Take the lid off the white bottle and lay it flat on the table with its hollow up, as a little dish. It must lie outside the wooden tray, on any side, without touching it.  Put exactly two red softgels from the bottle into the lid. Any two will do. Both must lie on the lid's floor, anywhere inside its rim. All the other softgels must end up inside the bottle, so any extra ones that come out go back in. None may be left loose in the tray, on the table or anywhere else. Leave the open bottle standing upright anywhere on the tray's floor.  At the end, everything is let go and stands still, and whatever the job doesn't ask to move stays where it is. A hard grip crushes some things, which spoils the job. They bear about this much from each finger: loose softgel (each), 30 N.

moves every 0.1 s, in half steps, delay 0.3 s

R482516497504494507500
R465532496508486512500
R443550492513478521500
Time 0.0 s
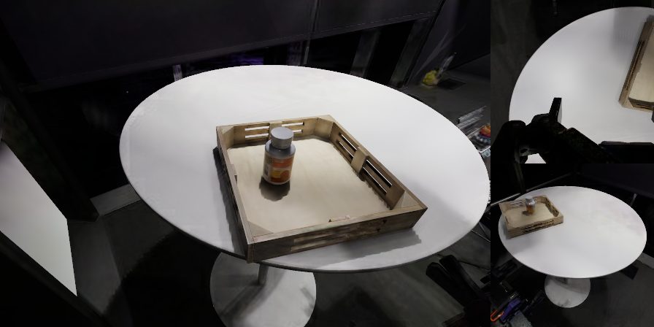C540 R614476352494600497409493458088e660417242

R431560487514472527500
R439552483514474527500
R440552480515474529500
R438552481517472530500
R445546483517474528500
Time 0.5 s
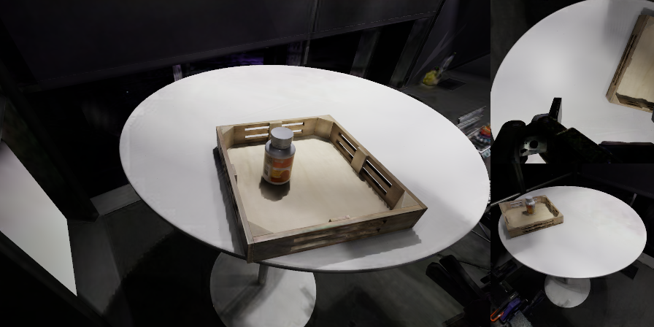C540 R606483352486599500414488450088e661417241

R442550482517474528500
R438552481517472530500
R445546483516474526500
R443548484517474528500
R439550483517472530500
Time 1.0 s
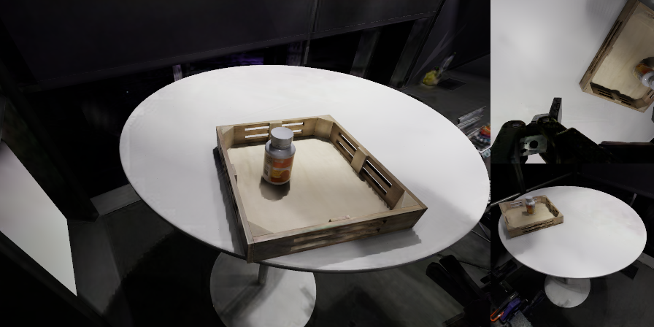C540 R594494351471596505426480436088e663418239

R443544486516476526500
R442548486516474526500
R438552489517472528500
R444548496516476526500
R443556498516476525500
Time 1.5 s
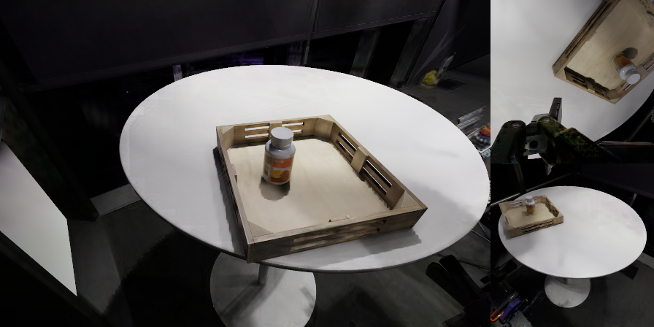C540 R583504348455589506441475423088e665418241

R437560500518474526500
R442554501517476522500
R440558503517476522500
R439560504520474523500
R445552506519478521500
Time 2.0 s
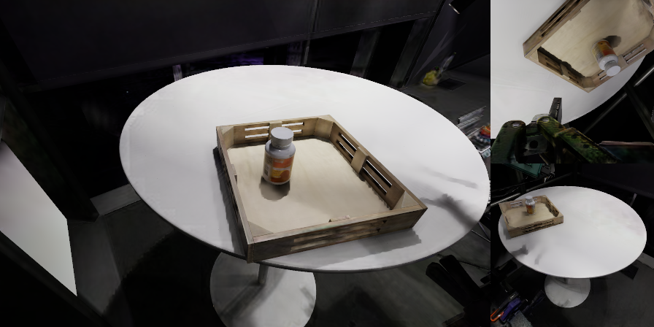C540 R571513345439579504458473413088e664417247

R442556509519476521500
R435556513521476523500
R438550515519476521500
R433554512517474522500
R428556511518472524500
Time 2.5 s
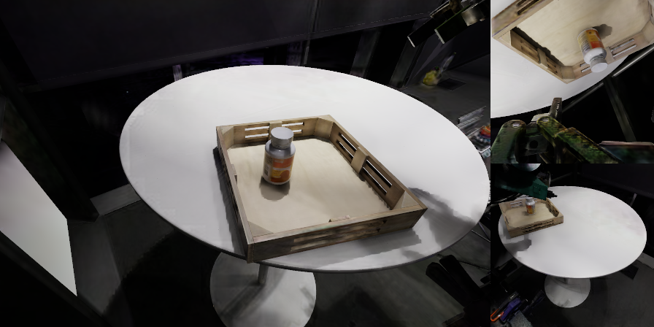C540 R560524342428569500476475406088e656417256

R433550514517476522500
R431556514520474523500
R426560512520474525500
R433552514518476524500
R436554515517476522500
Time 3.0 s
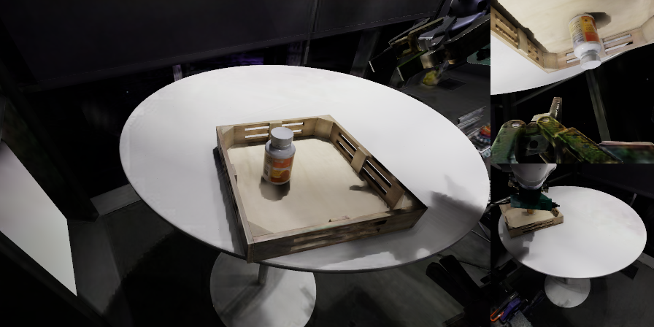C540 R549533340419558494494481402088e641418264

R440550516516478520500
R444544515515480521500
R450538515514484519500
R464526513510488514500
R469518514508490512500
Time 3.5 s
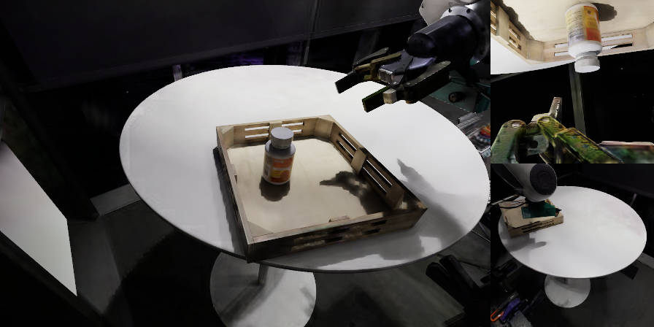C540 R539543338413548485511489401088e625424272

R470512513508492512500
R472508512508492512500
R474510512508494512500
R476510509506494513500
R476510509505494511500
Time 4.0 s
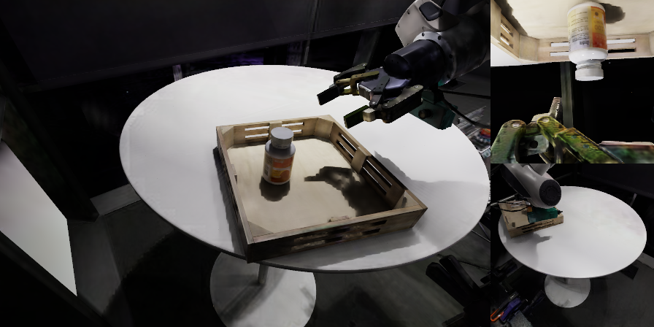C540 R533549338412543480519495402088e616430277

R478510509505494511500
R480506510505496509500
R484500511505498509500
R489498512504498507500
R491494511504498507500
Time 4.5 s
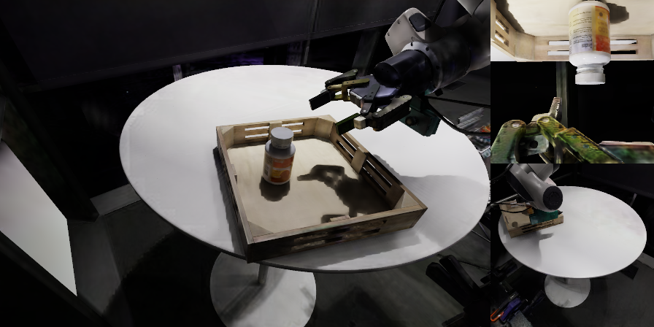C540 R530551338411540478523497403088e613432279

R491492511504500507500
R492494509504500507500
R494496508
R495498506
hold
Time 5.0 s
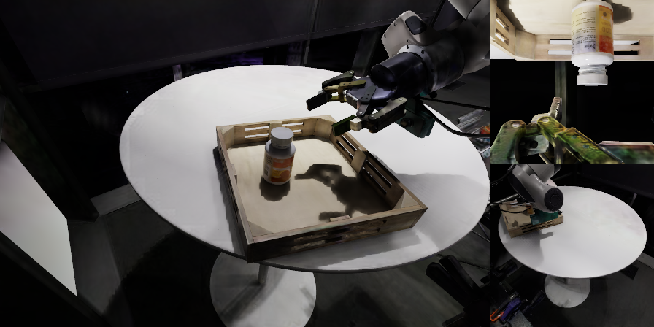C540 R529551338410539478523499403088e612434280

hold
hold
hold
hold
hold
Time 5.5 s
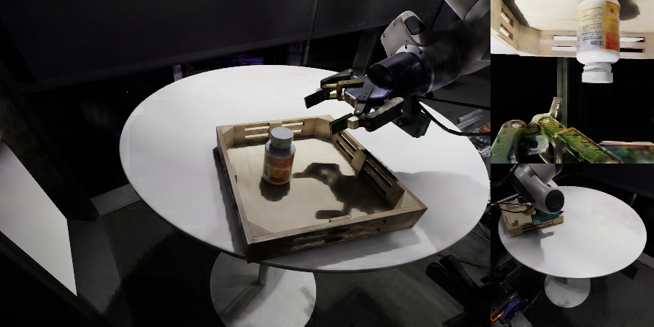C540 R529551339410537478523500403088e612434281

R477516494
R453530491
R435544486
R427554486
R438550489
R451540496502500493500
R471526502502500493500
R486516508504502493500
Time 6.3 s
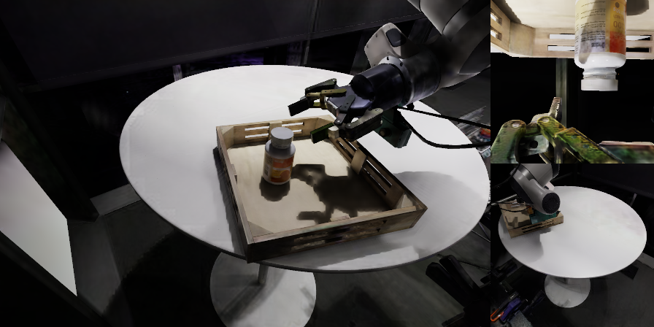C540 R520555337409534478524499403088e608437282

R495508510502502493500
R498506509502504493500
R500506506502504493460
R502508506502504493460
R501506502500502494460
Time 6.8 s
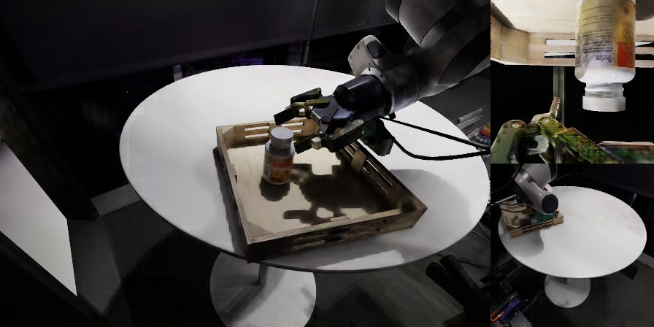C540 R515558336409535477525500403088e604441283

R499502498501500496460
R499498498499500498460
R500498500499500498460
R502496499498500499460
R502496501498500499462
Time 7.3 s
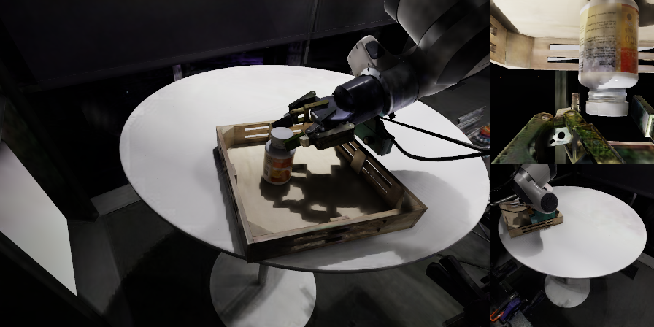C540 R515559336410537478524500403050e604441283

R502496499498500501462
R502496499500500500462
R504496499
R504496499
R504496499
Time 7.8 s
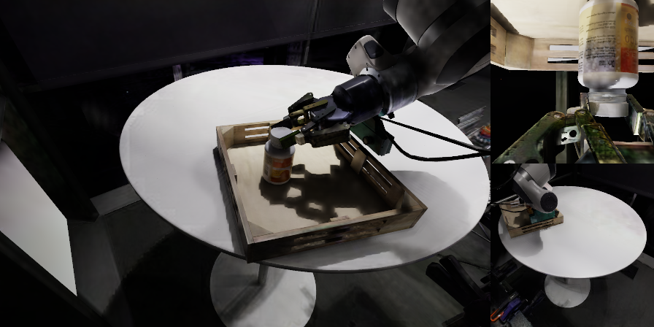C540 R515559337410538478523500403039e604441282

R502498499
R504478499
R506458498
R535454506491504497490
R564458512481508493490
R566472510482508495490
R578486510477508494490
R584496510474508495490
R593500512469510495490
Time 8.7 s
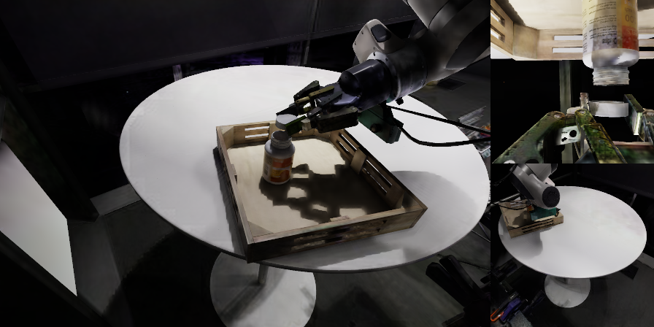C540 R520553340410538479520494402039e608437282

R575498505475506499490
R577494506473506500490
R579494506471508500490
R586494510468508499490
R570492504475506499490
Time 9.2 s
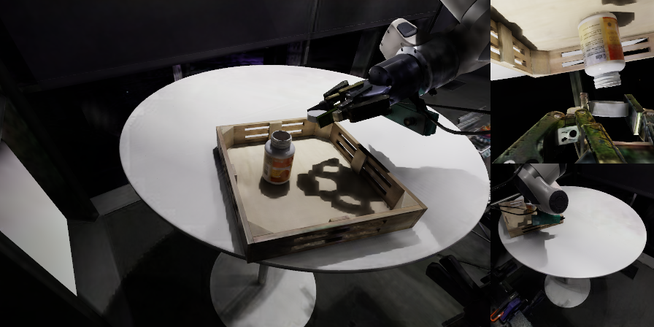C540 R533554344411541481512481403039e613435284

R573492505475506499490
R575492507473508500490
R584492508468508499490
R568492505473506502490
R573492507473508502490
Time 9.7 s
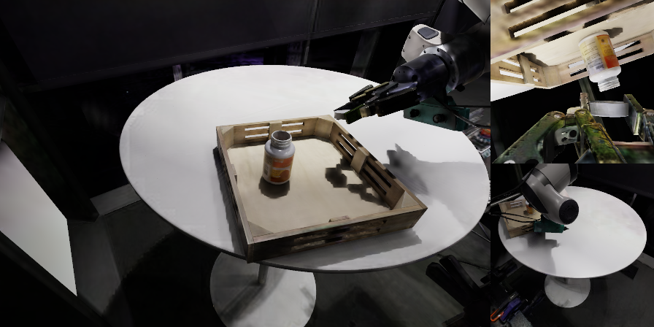C540 R548555349411542481504465407039e617434287

R576494509471508500490
R585498512468508497490
R567496507475506499490
R570498510473508500490
R572502510471508500490
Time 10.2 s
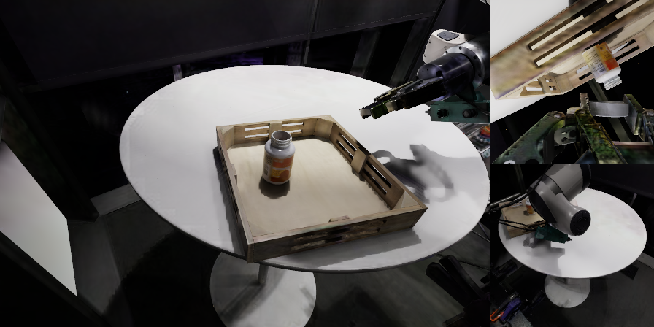C540 R561555352411542481496452413039e621434290

R583504513466508500490
R568506511473506500490
R571508514473506500490
R572510518470506498490
R582510521468506497490
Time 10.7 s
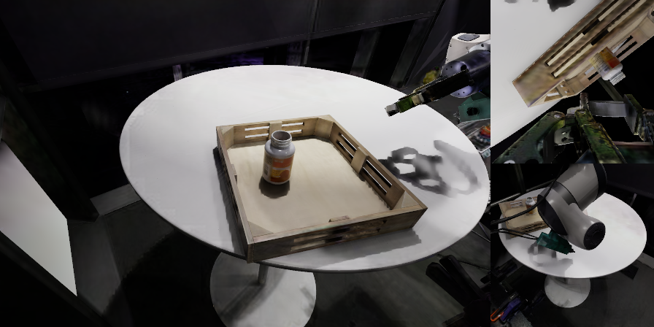C540 R576555356411542482488439422039e626434293

R565510520474504497490
R569510521472504498490
R573510522470506498490
R582512523466506498490
R566510520473504500490
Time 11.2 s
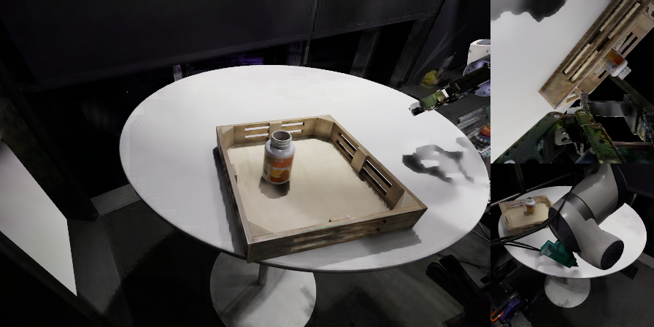C540 R590556360411542482480429433039e630436298

R571510521473504500490
R573512520470504498490
R563510516472504498490
R543508510437520492490
R521508502406536484490
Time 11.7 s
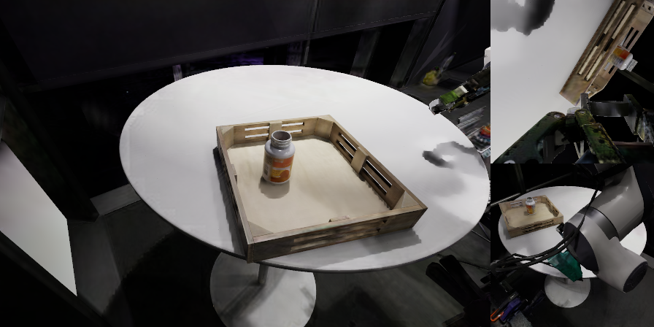C540 R604557364411543482473420446039e633438302

R505506496417530487490
R498506494403536483490
R498504494392542480490
R498504494410534485490
R500504494399538482490
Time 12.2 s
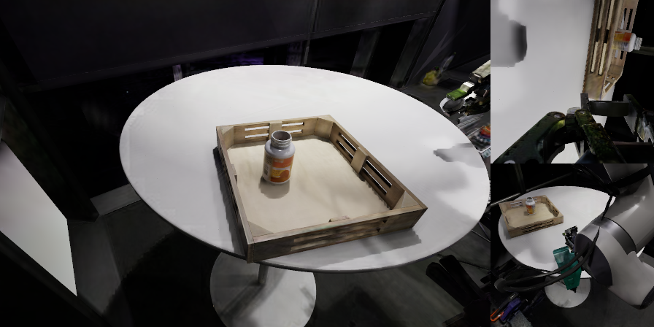C540 R610557367411543482459410487039e635441306

R500504494387544479490
R502504493407536484490
R500504494399540482490
R500504492387544479490
R498504492407536484490
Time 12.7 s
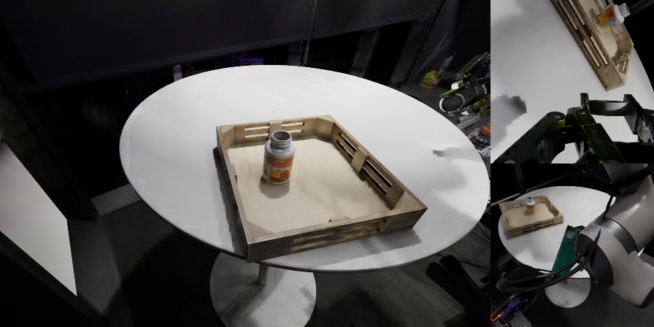C540 R610557367412543482454428552039e634441306

R498530494430526490490
R498554494446518493490
R499576496453516495490
R496584499457516496490
R492570502466512500490
